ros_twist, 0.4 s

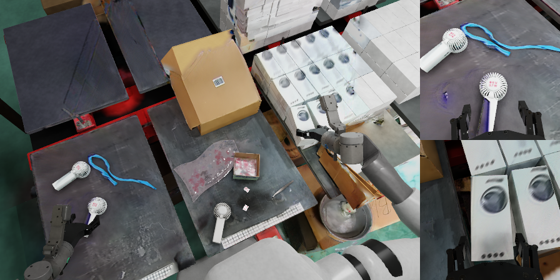R 403 -463 135, 62 -16 -77, -25 -97 0, 72. L 455 368 90, 66 -34 -68, -47 -89 -1, 72. Camera 121 66 1043, 39 -18 -90, -42 -91 0

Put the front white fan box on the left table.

right_twist: {linear: {x: 0.030, y: -0.008, z: -0.028}, angular: {x: 0.00, y: 0.00, z: 0.00}}
right_gripper: {position: 0.072}
left_twist: {linear: {x: -0.013, y: 0.038, z: -0.017}, angular: {x: 0.09, y: 0.19, z: -0.38}}
left_gripper: {position: 0.072}
